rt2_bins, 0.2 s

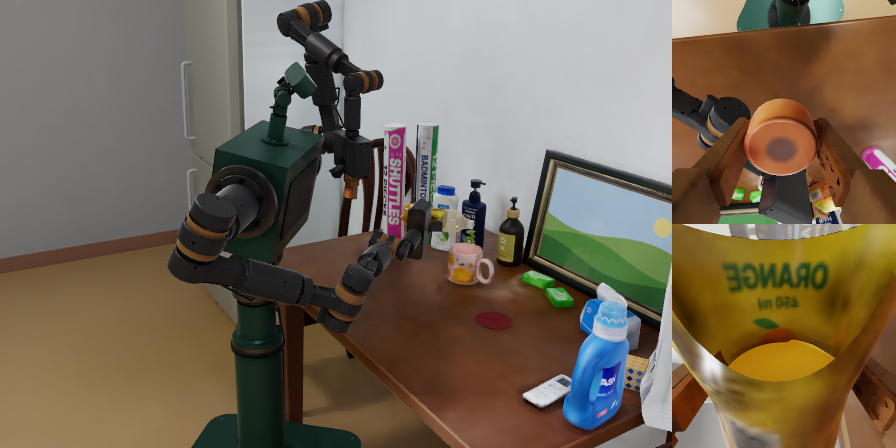R 400 353 174, 10 100 -1, -4 0 -100, 57. L 227 121 309, -1 0 -100, -59 81 1, 31. Base. Head 25 50. Camera 607 -1613 870, -22 91 -34, 97 24 0

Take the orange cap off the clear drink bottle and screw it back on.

0 128 128 128 128 128 128 78 128 128 128 128 128 128 165 128 128 128 128 128
